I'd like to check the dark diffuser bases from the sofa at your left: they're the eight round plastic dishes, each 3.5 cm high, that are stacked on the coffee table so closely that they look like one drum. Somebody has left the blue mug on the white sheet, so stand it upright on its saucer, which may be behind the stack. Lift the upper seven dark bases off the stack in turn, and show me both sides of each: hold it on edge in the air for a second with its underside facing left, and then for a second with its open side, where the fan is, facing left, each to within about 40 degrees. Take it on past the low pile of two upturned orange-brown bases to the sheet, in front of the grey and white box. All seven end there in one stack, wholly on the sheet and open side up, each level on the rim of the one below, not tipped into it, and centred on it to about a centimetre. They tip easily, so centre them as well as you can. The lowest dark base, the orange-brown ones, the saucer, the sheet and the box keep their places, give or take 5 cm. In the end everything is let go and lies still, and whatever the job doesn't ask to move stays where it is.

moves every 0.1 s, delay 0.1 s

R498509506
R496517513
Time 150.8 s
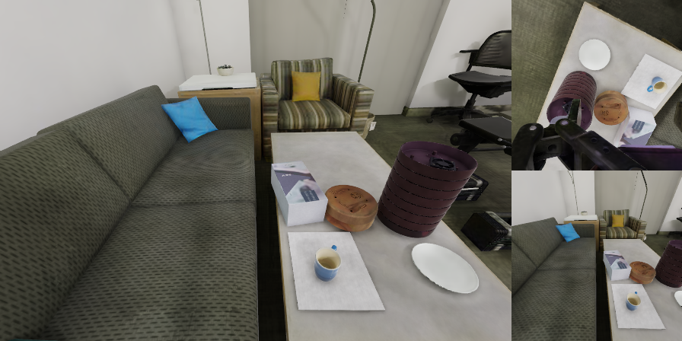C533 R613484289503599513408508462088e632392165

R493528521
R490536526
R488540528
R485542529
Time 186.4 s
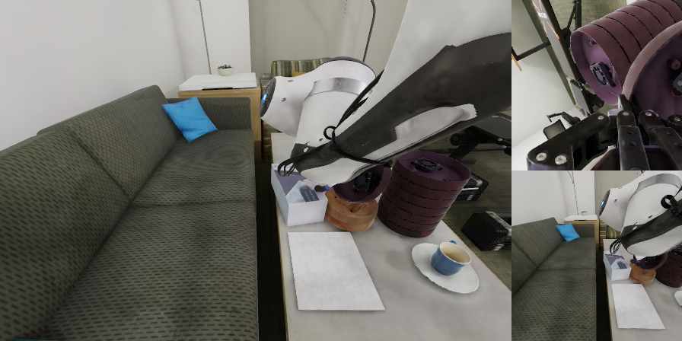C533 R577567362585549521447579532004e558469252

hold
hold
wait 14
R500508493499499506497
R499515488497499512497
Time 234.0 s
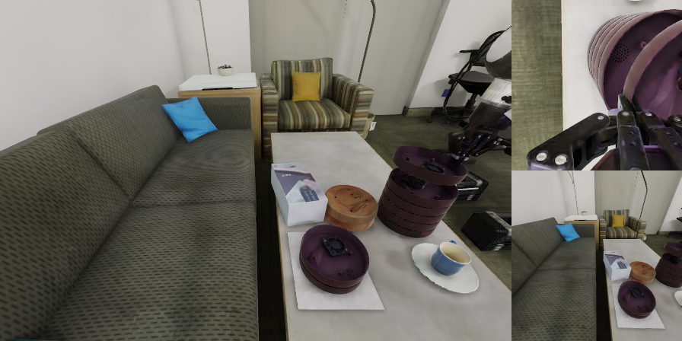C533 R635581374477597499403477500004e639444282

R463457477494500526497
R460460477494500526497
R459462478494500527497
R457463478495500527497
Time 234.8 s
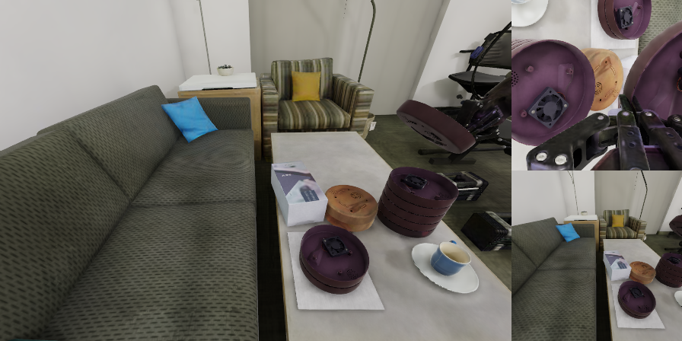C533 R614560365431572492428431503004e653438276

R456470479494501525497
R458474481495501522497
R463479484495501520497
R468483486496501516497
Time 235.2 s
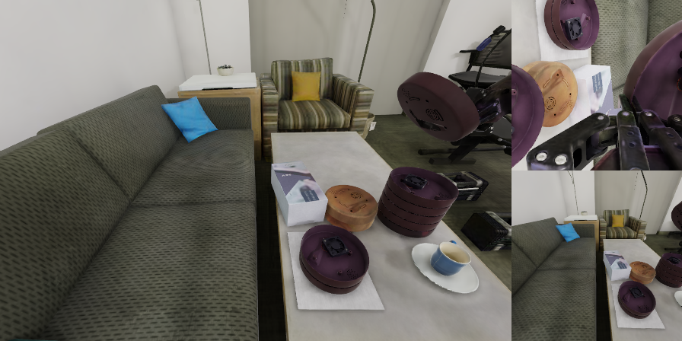C533 R603552361417556490444417505004e657438275

R476488489496501512497
R480489490496500510497
R482490491496500509497
R483490492497500509497
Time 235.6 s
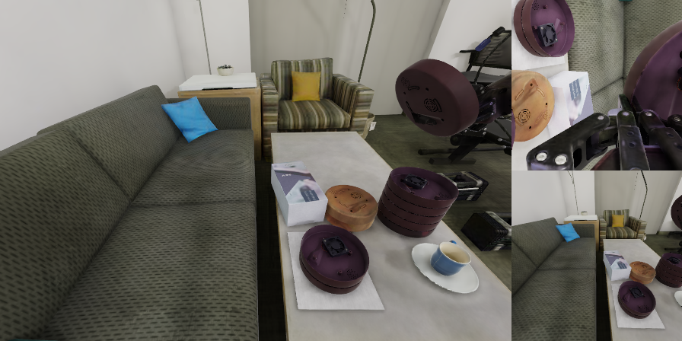C533 R598549359413548489452413507004e658439274

R484492492497501508497
R485493492497501508497
R486493492497501507497
R486492492497500507497
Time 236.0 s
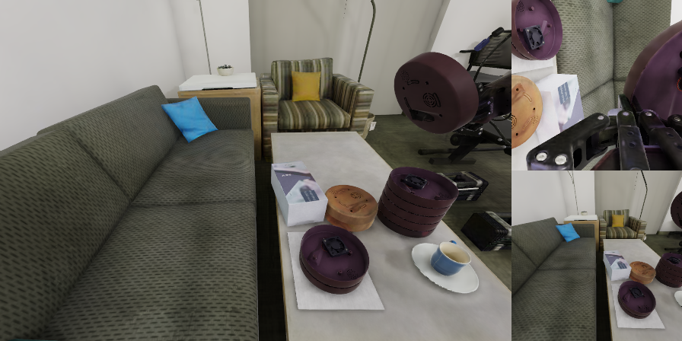C533 R595547358410543489456410507004e659439274

R488493493497500507497
R490494494497500505497
R492496494497501504497
R494497495497501504497
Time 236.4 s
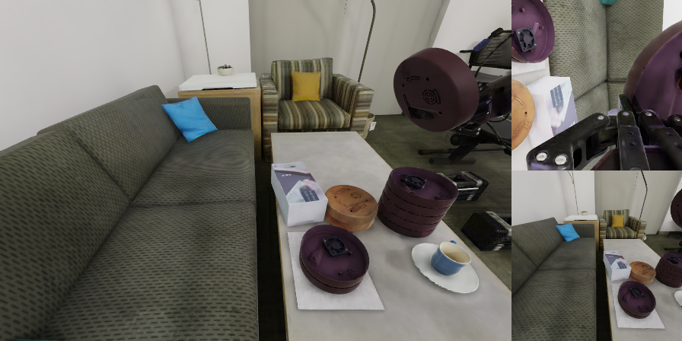C533 R593546357409541489458409507004e659440274

R494497495497501503497
R494497495497500503497
R495498496498500503497
R497499497
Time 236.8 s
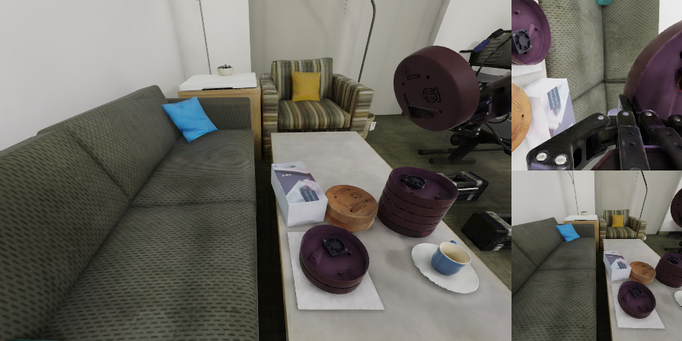C533 R592545356408538489461408509004e659440274

hold
hold
hold
hold
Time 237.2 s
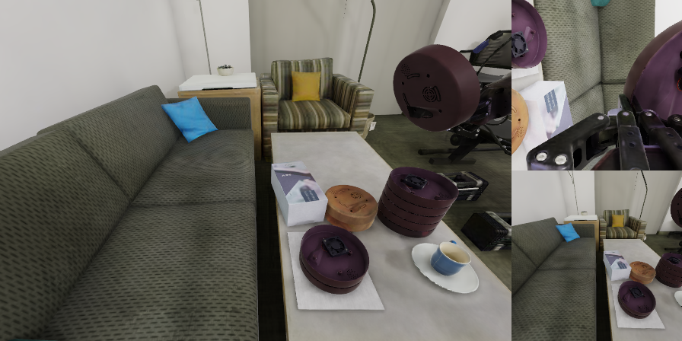C533 R592545356408537489462408509004e659440274

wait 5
R502510502500500495497
R504521503501501490497
R507535505503501482497
R508546505504501476497
R508550504505500471497
R508549502505500468497
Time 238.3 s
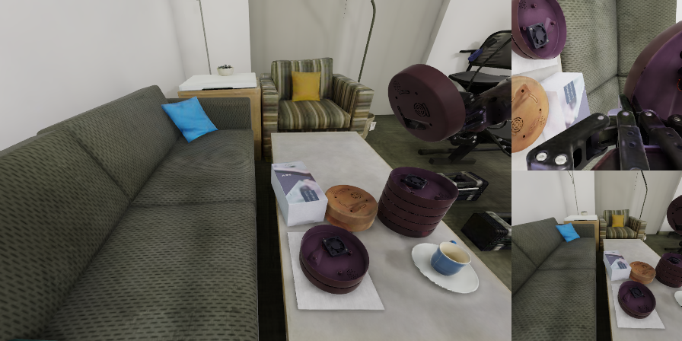C533 R594556358414550493449414509004e656440276

R510543501505500467497
R511537501504500466497
R512531501504501466497
R512526501504502466497
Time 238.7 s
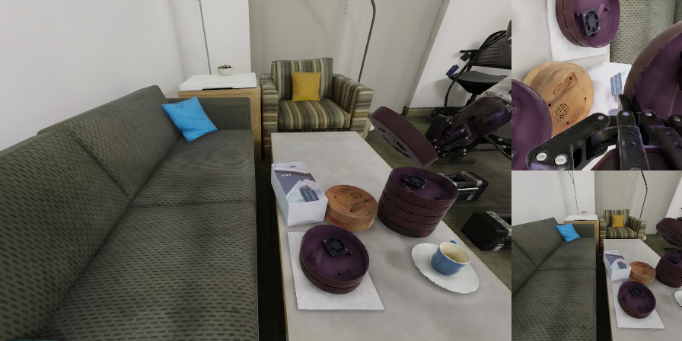C533 R595571360431573497427432506004e646438279

R511521501504502466497
R510518501505502467497
R508513501505502467497
R506509502506503468497
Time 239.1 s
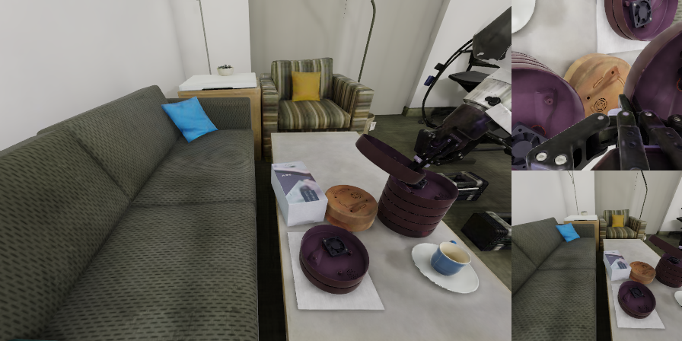C533 R597579361456590501411456506004e631435280

R504504502506503468497
R502501503507503468497
R500496504507503469497
R498493505508503469497
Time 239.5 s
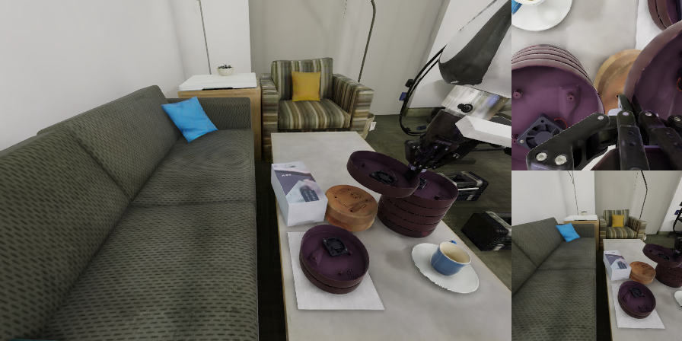C533 R597583360484599505402484508004e612434279

R496490505508503470497
R494489506509503470497
R492490507509503470497
R491491506509503470497
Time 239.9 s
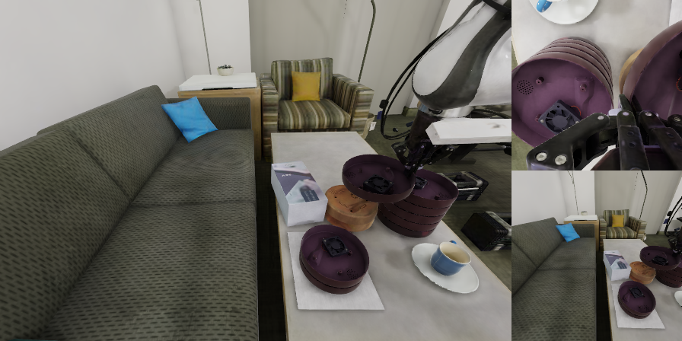C533 R595581360513599510401512511004e589435271

R490490507509502470497
R488488509509502470497
R487486512509502470497
R485484514509502470497
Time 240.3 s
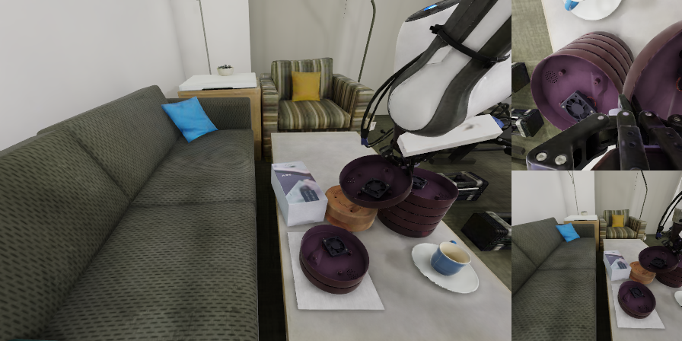C533 R593577358540591513409538517004e569442260

R484481515509501469497
R482479515509501469497
R481477516510501469497
R479475516510501469497
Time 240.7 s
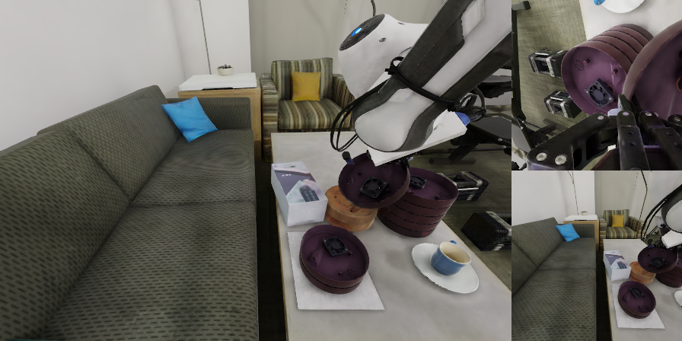C533 R588571358564575514424561523004e558453251

R479474516510500470497
R478473516510500470497
R484481516508498478497
R488489517507497486497e504525505
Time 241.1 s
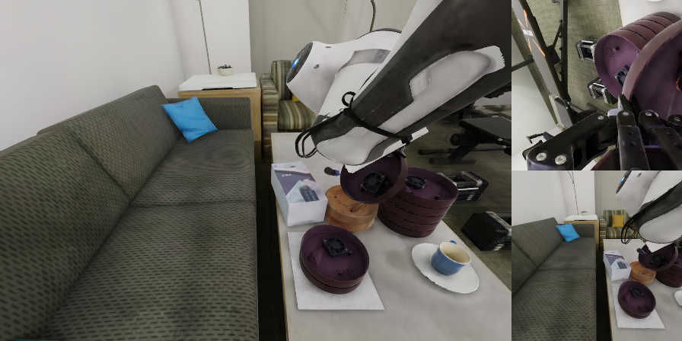C533 R583563358582556514442577528004e555463247

R494495516505496491497e504514506
R497495514504497494497
R497496512503497497497
R495497511503498498497
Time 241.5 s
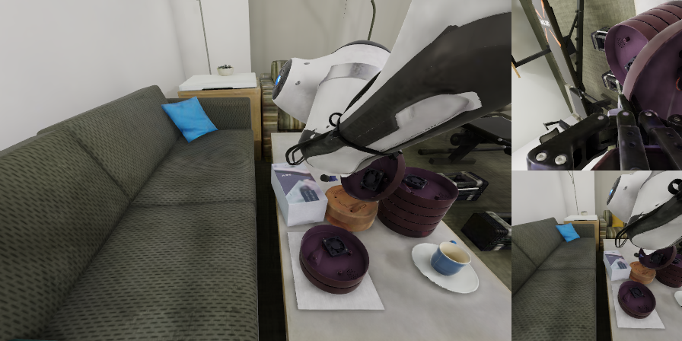C533 R583562360585551517447579529004e555467248

R495499507502498498497
R496501504
R497503501
R499502499
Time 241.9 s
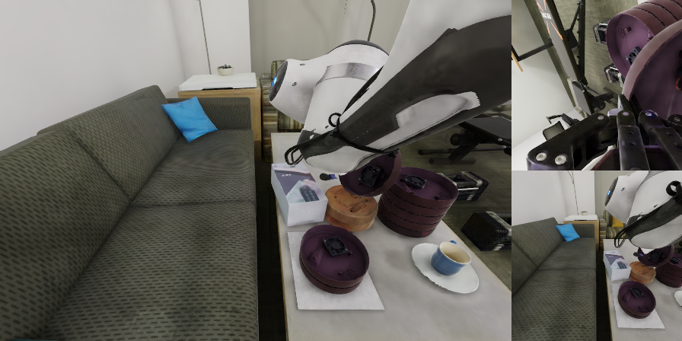C533 R582562362585549519447580530004e556467249

hold
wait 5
R499505494499500507497
R497511488497500512497
R495519481495499520497
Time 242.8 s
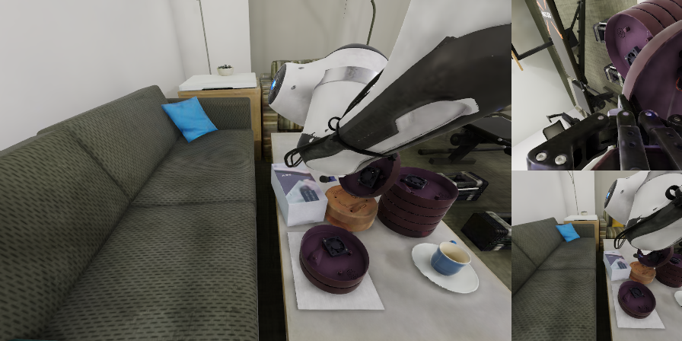C533 R582563362584550520446579530004e556466249

R493524473494499526497
R491525467492500529497
R490525462491499530497
R488526460491499530497
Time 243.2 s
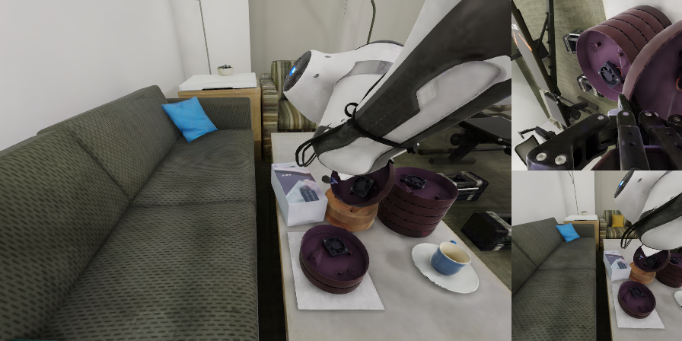C533 R579572357571568519430566526004e556459248

R487527459491499530497
R487528460491499530497
R488527462492499530497
R488527465493499529497
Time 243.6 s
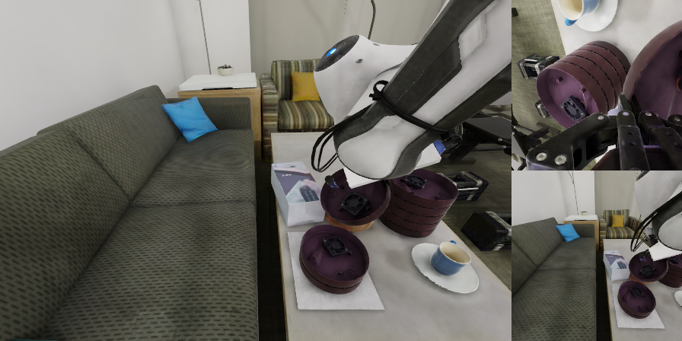C533 R575583348550585513414547521004e559449251

R488525466494499528497
R488525468494499526497
R489525470495500525497
R490526472495500523497
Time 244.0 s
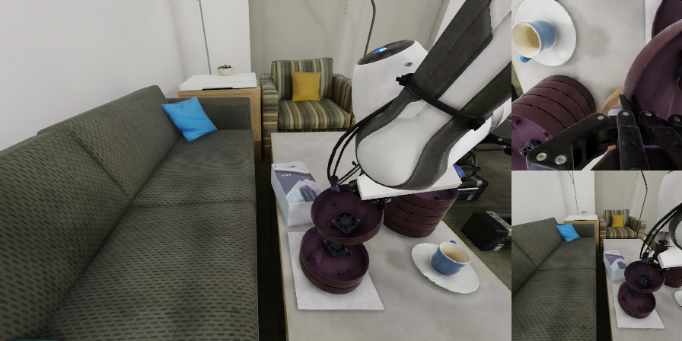C533 R570594339527596507405526518004e567444259

R492527474496500522497
R497517482498500516497
R500517485499500513497
R501516487500500511497
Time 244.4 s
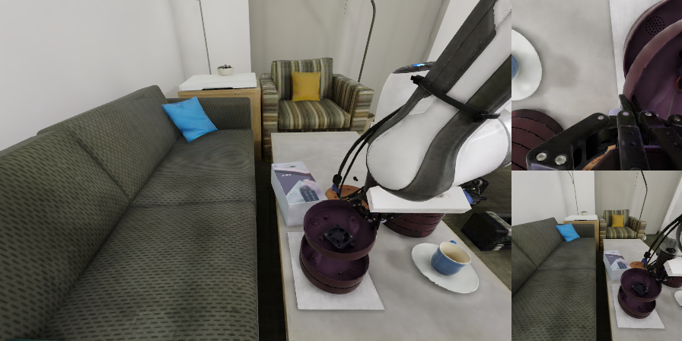C533 R566602334509600502402508518004e576444267

R500518485500500510497
R503516487500500507497
R507517490500500505497e517509513
R508517492501500504497e514510511
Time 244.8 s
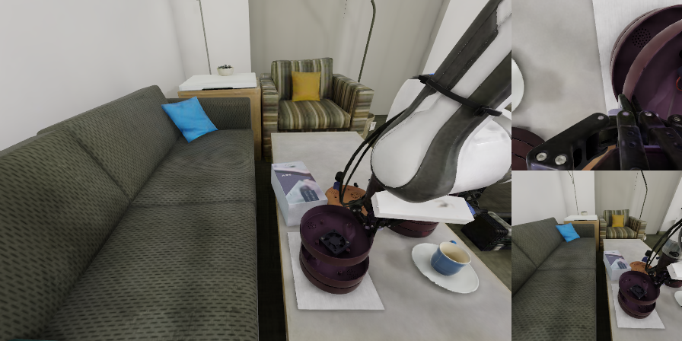C533 R563605332500600500402500518004e583445272

R508517494501500504497
R509517495502499503497
R509517496502499502497
R508518496502498502497
